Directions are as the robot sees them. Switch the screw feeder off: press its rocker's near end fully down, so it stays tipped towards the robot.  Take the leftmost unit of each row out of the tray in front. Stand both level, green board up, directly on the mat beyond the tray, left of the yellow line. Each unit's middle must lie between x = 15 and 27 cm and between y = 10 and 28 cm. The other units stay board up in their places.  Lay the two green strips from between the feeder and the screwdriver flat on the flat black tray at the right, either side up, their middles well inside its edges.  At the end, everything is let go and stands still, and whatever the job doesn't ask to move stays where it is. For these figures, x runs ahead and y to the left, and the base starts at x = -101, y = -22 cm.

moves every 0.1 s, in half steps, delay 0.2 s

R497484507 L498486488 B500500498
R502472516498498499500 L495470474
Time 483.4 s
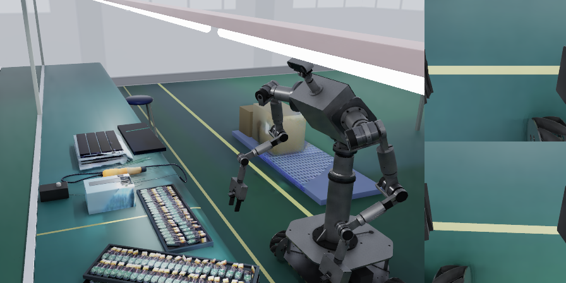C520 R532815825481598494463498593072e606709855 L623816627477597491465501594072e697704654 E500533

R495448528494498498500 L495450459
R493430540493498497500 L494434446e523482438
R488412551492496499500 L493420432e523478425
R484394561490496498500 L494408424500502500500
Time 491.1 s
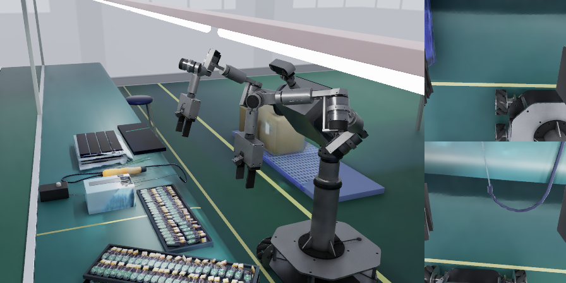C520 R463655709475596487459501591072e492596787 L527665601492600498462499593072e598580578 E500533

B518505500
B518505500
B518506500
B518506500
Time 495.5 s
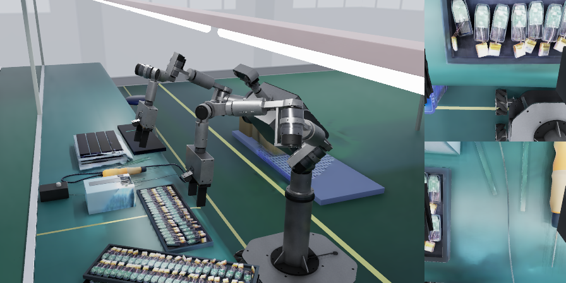C520 R420655676475596487459501591072e449596754 L484665568492600498462499593072e555580545 E500533

B519506500
B518506500
B518506500
B518505500
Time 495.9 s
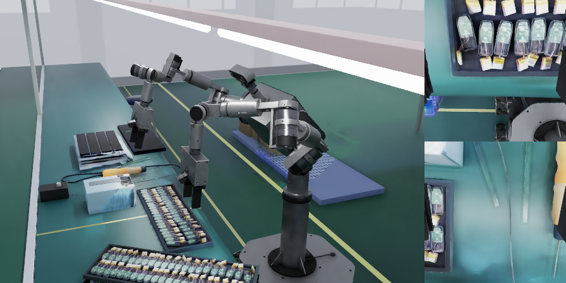C520 R416655673475596487459501591072e445596751 L480665565492600498462499593072e551580542 E500533

B518505500
B518505500
B518506500
B518506500
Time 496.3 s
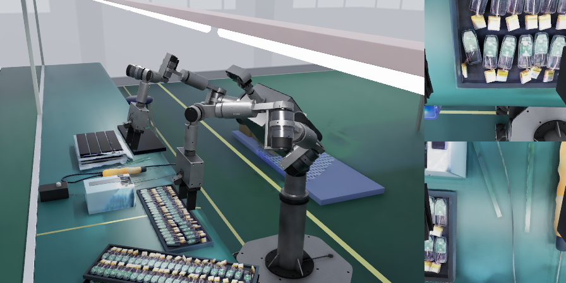C520 R412655670475596487459501591072e441596748 L476665562492600498462499593072e547580539 E500533

B518506500
B518505500
B518505500
B518505500
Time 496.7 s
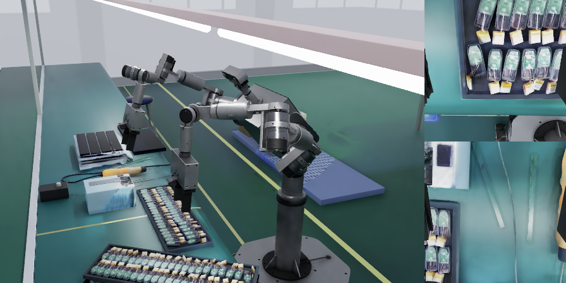C520 R408655667475596487459501591072e437596745 L472665559492600498462499593072e544580536 E500533

B519506500
B519506500
B519506500
B518505500
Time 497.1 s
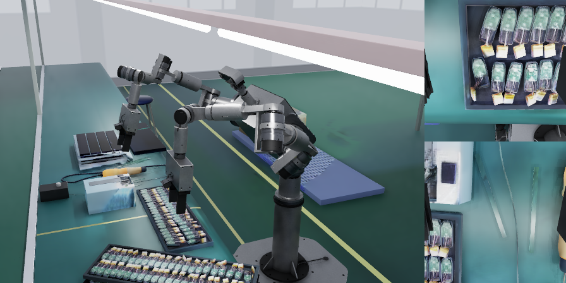C520 R404655664475596487459501591072e433596742 L468665556492600498462499593072e540580533 E500533

B518505500
B518505500
B518506500
B518506500
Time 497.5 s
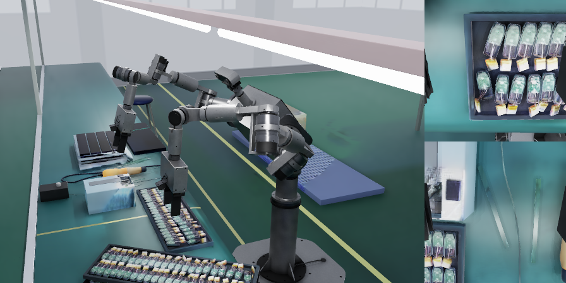C520 R400655661475596487459501591072e429596739 L464665553492600498462499593072e536580530 E500533

B514504500
B509503500
hold
hold
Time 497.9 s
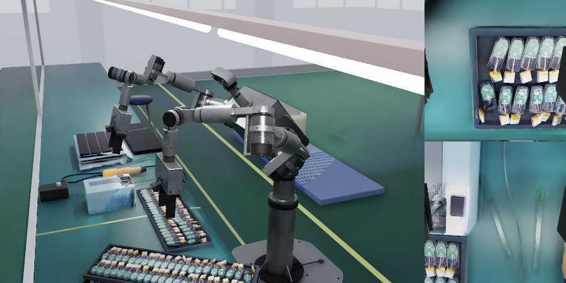C520 R397655658475596487459501591072e426596736 L461665550492600498462499593072e532580527 E500533

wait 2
R505514493496502500500 L499514502500506500500
R509528488491502501500 L498530506499514502500
R515548484487504501477 L496548509499524504481
R519564480484506502477 L494562509498532506481
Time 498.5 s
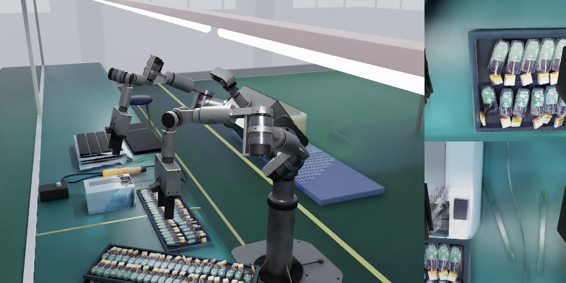C520 R397657657475596485460503591072e424597736 L460667550492600498466499594072e531581527 E500533

R519564486488502502485 L496574511500536506476
R513562488489502500489 L495586513500542506480
R505548493494502500500 L496572509498534506484
R502536501 L501562507499526504488
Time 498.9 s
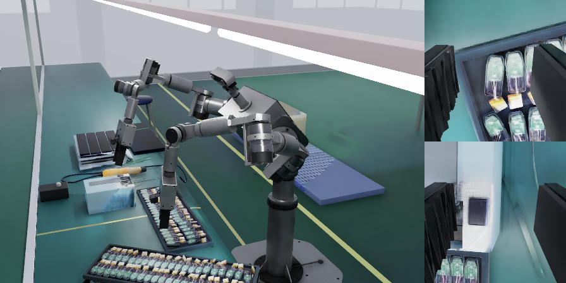C520 R401669652473593476462513592043e420601741 L458681553486599500491499600039e529585524 E500533

R500516500 L500546504499514502500
R500506500 L502536501
L502518501
L503504499
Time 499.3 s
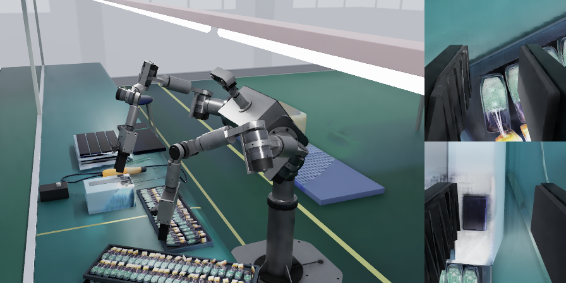C520 R401675652473593475463514592041e418603742 L457692554483599501508500600027e527589522 E500533

hold
hold
R500510504 L496502499500506500500
R500520506 L491504494500512500500
R499518504 L491504494501516498500
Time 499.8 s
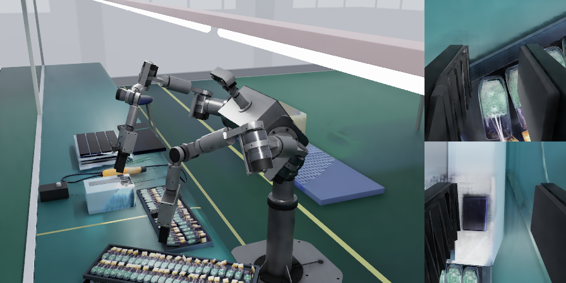C520 R401676652473593475463514592041e418604742 L457694554483599501509500600027e526590522 E500533

R499514502 L491504494501516498500
R500512500 L490504494500516500500
R498512499 L490504494500516500500
R498506499 L491504494500516500500
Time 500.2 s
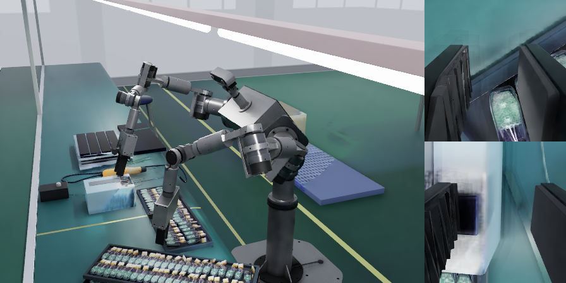C520 R401679653473593475463514592041e417605742 L455695553484599503521500598027e525591521 E500533

L491506494500516500500
R499504502 L493510495500510500500
R499504502 L497514497
R499504502 L500514500
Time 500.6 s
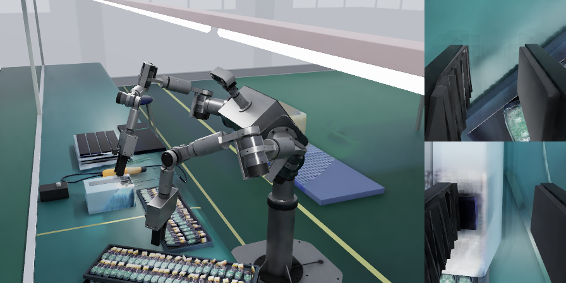C520 R401679653473593473463516592041e418605743 L452696553484599505533501595027e523593521 E500533

R499504502 L502510501
L501506498
hold
hold
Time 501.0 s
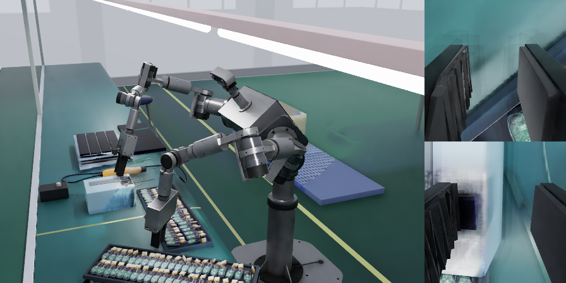C520 R401679653473593473463516592041e418605743 L452697553484599505533501594026e523593521 E500533

R499504502
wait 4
R501486503 L508502501
R503470508502498501500 L514502503
R515478521511484494500 L514502497
R527494536520470487500 L514504493
R537504547524464484480 L514504491
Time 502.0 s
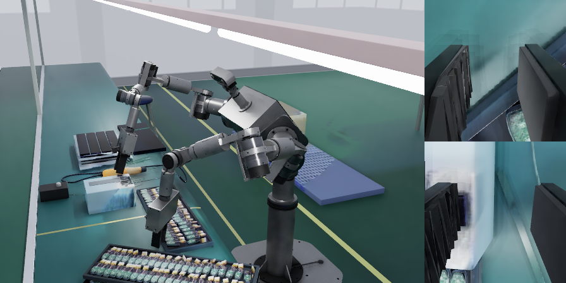C520 R401677655474594476461512591041e418604744 L453697553483598505534501594026e524593520 E500533

R542508557527460481480 L514502491
R534532546521468485493 L513502488
R525556534515478489500 L513502488
R515574521509488493500 L507492494
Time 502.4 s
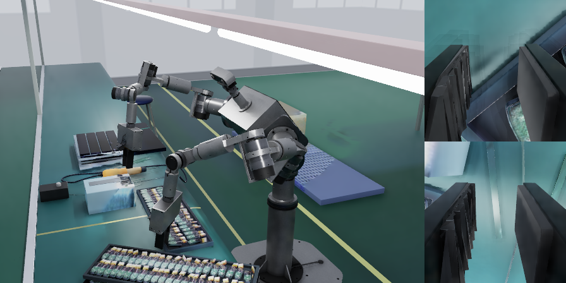C520 R409677666490599489438502579022e417605744 L456697551483598505533500594026e526594519 E500533

R505582504 L499482502500496500500
R501564503 L503486503500480500500
R501544503 L511494504500468500500
R500522500 L517496505500460500500
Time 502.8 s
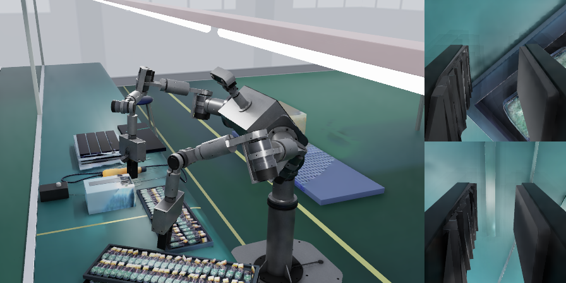C520 R412692669495600494432501574021e415611744 L458696550484599504529500596026e528594518 E500533

R500508500 L522496504500456500500
L520498504500462500500
L516498502500466500500
L510498502500476500500
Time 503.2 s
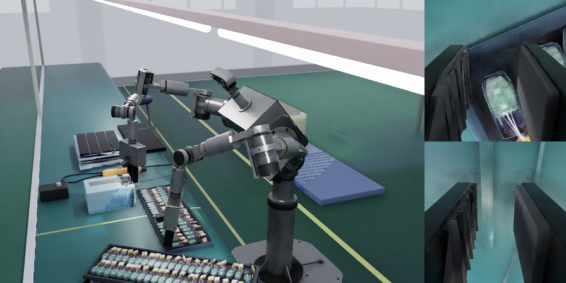C520 R412696670495600494432501574021e414613744 L462695551484599500499500600026e530591519 E500533

L506500502500486500500
L504502500500492500500
hold
hold
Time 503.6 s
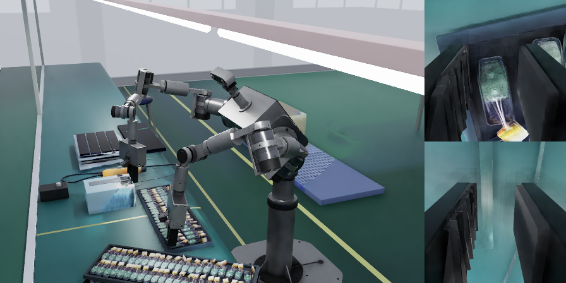C520 R412696670495600494432501574021e414613744 L464695551484599497482500598026e530589520 E500533

hold
R503516497 L502504501500494500500
R507530494 L503506499500486500500
R506530496 L501508498500484500500
R503526499 L501508498500486500500
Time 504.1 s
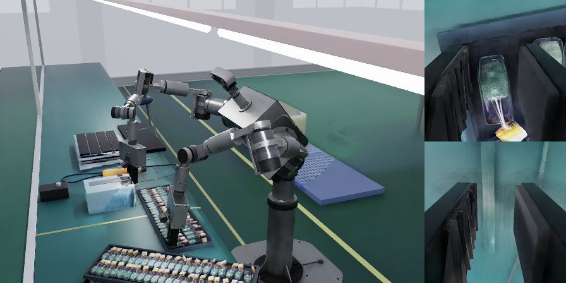C520 R412697669495600494433501574021e414614744 L464695551484599497478500598026e530589520 E500533

R502518501 L501510498501490498500
R502510501 L501514498501494498500
R501506498 L501512498
L501510498
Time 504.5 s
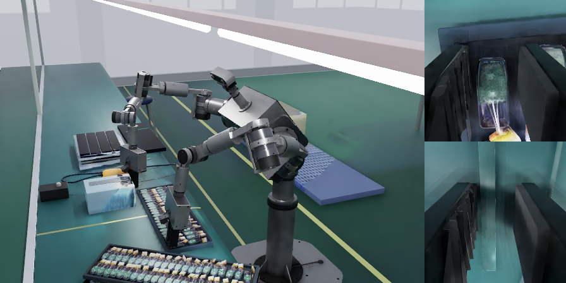C520 R412702669495600494433501574021e414616743 L464696551484599496470500595026e529588522 E500533

L500506500
Le500494506
hold
hold
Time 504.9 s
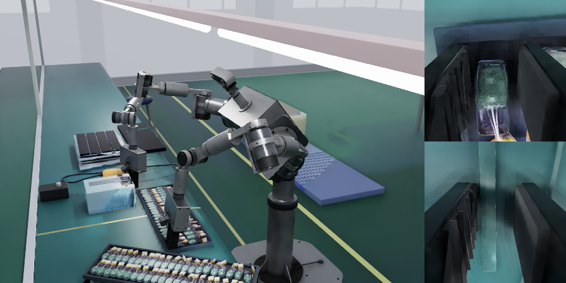C520 R412702669495600494433501574021e414616743 L464697551484599495469500595026e529588522 E500533

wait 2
R502502501
R502500501
R500502500500500500486 L500502500500500500487
R500502500500500500486 L500502500500500500487
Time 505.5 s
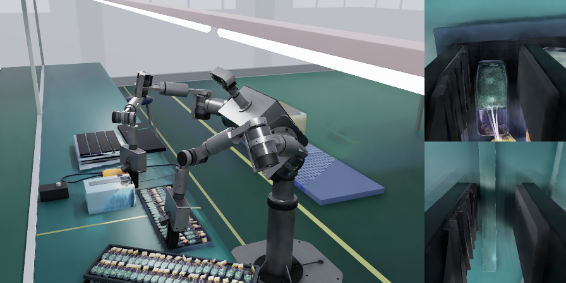C520 R412702669495600494433501574021e414616743 L464697551484599495469500595026e528587523 E500533

L502502501500500500495
L502502501500500500495
L501502498500500500495
L501502498500500500505
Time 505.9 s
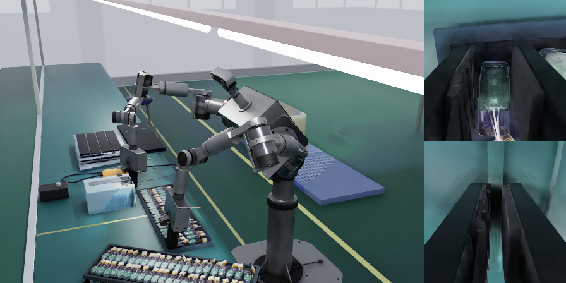C520 R412702669495600494433501574006e414616743 L464697551484599495469499595019e529587523 E500533

R499484502 L500484500
R499466502500500500508 L500468500
R497444501 L500464500
R497430503 L499466502
R497444501 L497482501
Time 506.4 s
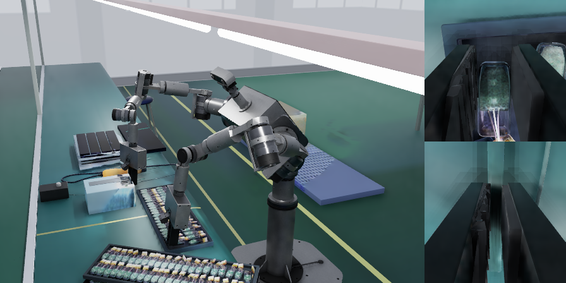C520 R412697670494600494433500574006e414614744 L465694551485599495469500595019e530587522 E500533

R500462500 L498496499
R500482500
R498496499
R500500500
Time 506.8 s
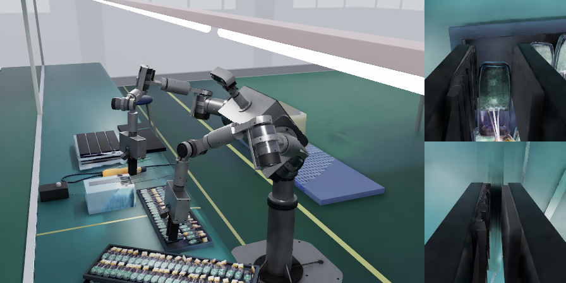C520 R412687670494600494433500574006e415609745 L464690551485599495469500595019e531586522 E500533

hold
R504500517 L483502510
R508498535501502498500 L464500520
R512496561500506500500 L442502533
R515494581500510500500 L425504543
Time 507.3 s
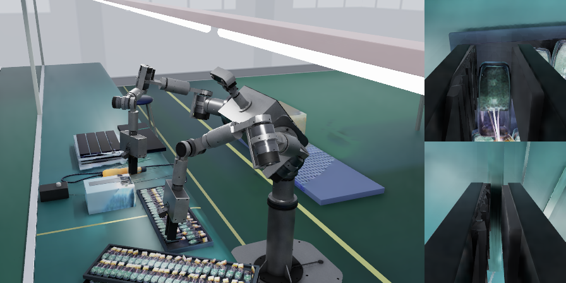C520 R413686671495600494432501573006e415608747 L462690551484599495468500595019e529585524 E500533

R520492605500510500500 L418504549
R522490626500512500500 L411504554
R523490628500514500500 L412504553
R524488633500514500500 L411504555
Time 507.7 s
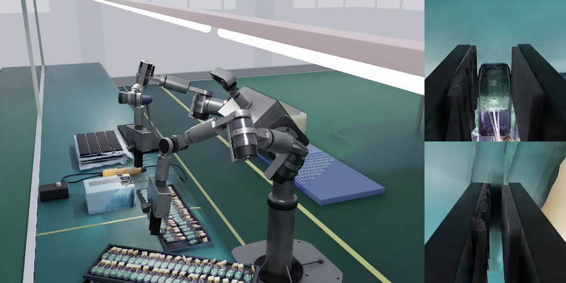C520 R417685690494600495437501578006e413606764 L446689559484599495468499595019e516585534 E500533

R523488630498512499500 L419508551
R525490631498514499500 L422510548
R522490627500514500500 L449524531
R520492631497514501500 L469538522
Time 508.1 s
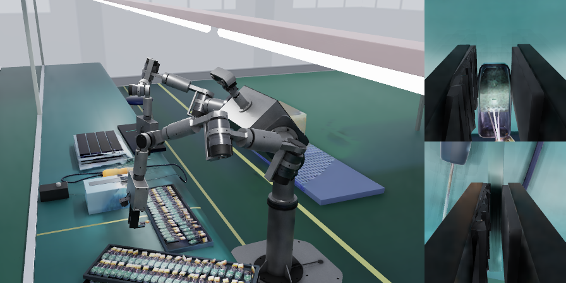C520 R422683719494600496445500584006e416609792 L427690570484599495468500595019e501590547 E500533

R511496627497514501500 L487538510
R504498624498514499500 L497538501
R499502622498510499500 L501522498
R493504616 L503508499
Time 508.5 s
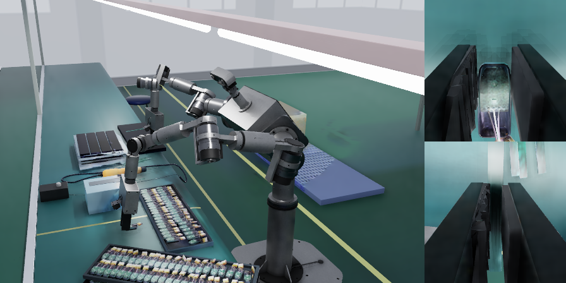C520 R426682749494600497455500589006e427624818 L421696575484599495468499595019e494596553 E500533

R482508609
R477512607e548636504
R472514607e542618491
R467516605494502500500
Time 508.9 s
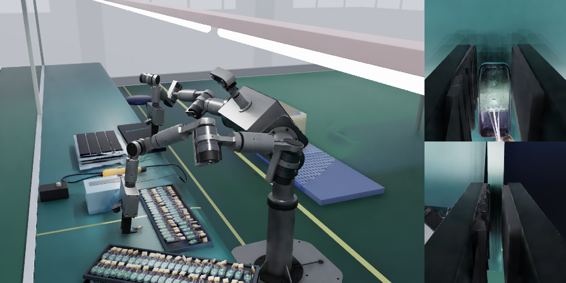C520 R423683777493600498456498590007e441650830 L421699575485599495469500595019e493597553 E500533

R471520600
R473522590
R485536565e559514525
R493548540e559512524
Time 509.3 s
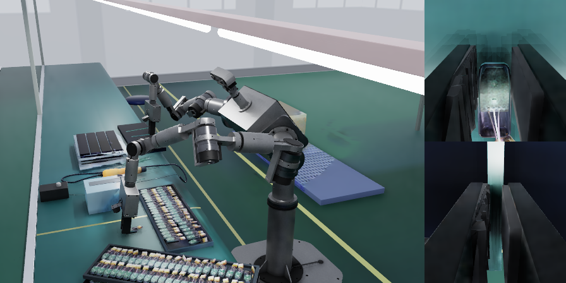C520 R416686799492600496456500590007e450667830 L421699575485599495469500595019e493597554 E500533

R501546520
R502542505
R502522501
R502504501
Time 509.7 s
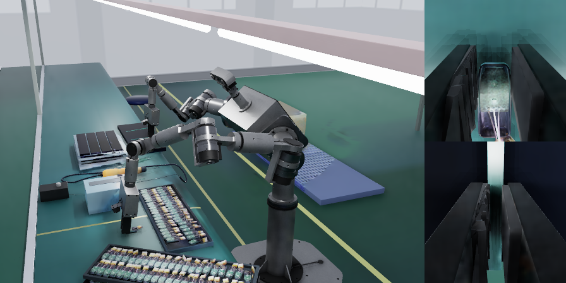C520 R414695807493600496458500591007e460670833 L421699575485599495469500595019e493597554 E500533

hold
hold
R500502500500500500514 L500500500500500500514
R500502500500500500514 L500500500500500500507
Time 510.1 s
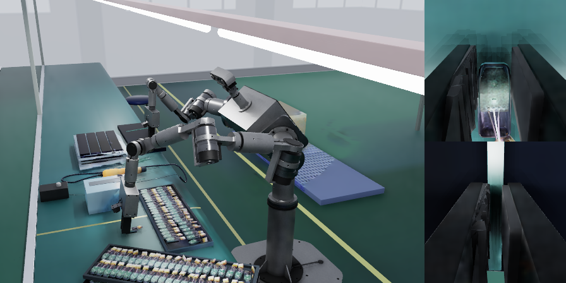C520 R414697807493600496458501591007e462672833 L421699575485599495469500595019e493597554 E500533

hold
hold
hold
hold
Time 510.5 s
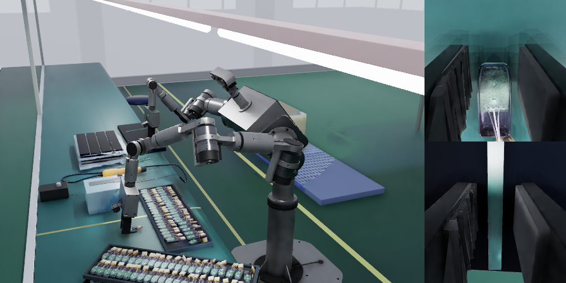C520 R414697807493600496458501591021e461672833 L421699575485599495469500595027e493597554 E500533

hold
R500480500 L500482500
R500460500 L503462499
R498440484 L534464485501496498500
R495424470 L567472473501492498500
R489448429e446442496 L592484463503490497500
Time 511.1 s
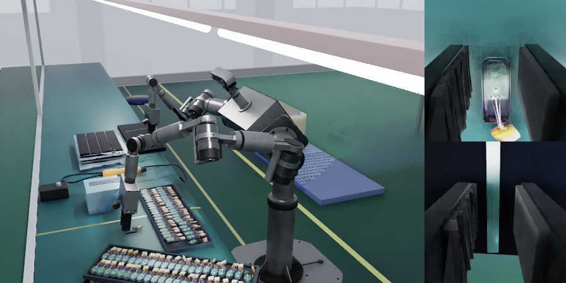C520 R415691807493600497458500591021e458668833 L422694575485599495469500595027e495594552 E500533

R485480391e449442493 L606494455503488497500
R490494382 L612496449501488496500
R488498382 L612496449502488494500
R488500383 L611496451502488494500
